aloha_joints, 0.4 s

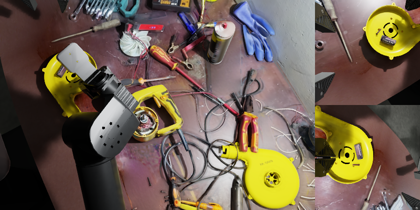R joints -22 -29 53 -133 16 55 76, 249 81 79, -20 61 -77, 94 33 1, 2. L joints -95 97 -105 -133 1 2 -81, 253 317 126, -10 -14 -99, -82 57 1, 79. Camera 275 -280 778, 15 27 -95, 87 -49 0
[-1.658, 1.685, -1.830, -2.325, 0.014, 0.042, -1.419, 0.73, -0.383, -0.513, 0.920, -2.314, 0.274, 0.952, 1.322, 0.02]

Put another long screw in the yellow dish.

[-1.658, 1.685, -1.830, -2.325, 0.014, 0.042, -1.419, 0.74, -0.412, -0.313, 1.006, -2.090, 0.297, 0.918, 1.221, 0.00]
